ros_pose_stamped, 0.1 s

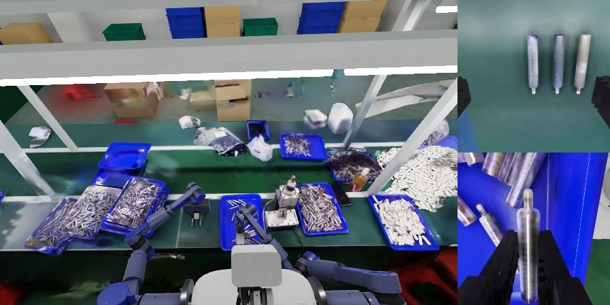R 377 17 50, 0 0 -100, -100 0 0, 10. L 515 256 85, -7 0 -100, 2 100 0, 69. Camera -92 42 1310, 67 2 -74, -1 -100 -3
right_pose: {position: {x: 0.3768, y: 0.0170, z: 0.0503}, orientation: {x: 0.709, y: -0.705, z: 0.001, w: 0.002}}
right_gripper: {position: 0.0096}
left_pose: {position: {x: 0.5154, y: 0.2556, z: 0.0846}, orientation: {x: -0.009, y: -0.999, z: -0.001, w: 0.036}}
left_gripper: {position: 0.0688}

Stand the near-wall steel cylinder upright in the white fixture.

right_pose: {position: {x: 0.3775, y: 0.0175, z: 0.0643}, orientation: {x: 0.709, y: -0.705, z: -0.001, w: -0.001}}
right_gripper: {position: 0.0000}
left_pose: {position: {x: 0.5154, y: 0.2556, z: 0.0845}, orientation: {x: -0.009, y: -0.999, z: -0.001, w: 0.036}}
left_gripper: {position: 0.0700}
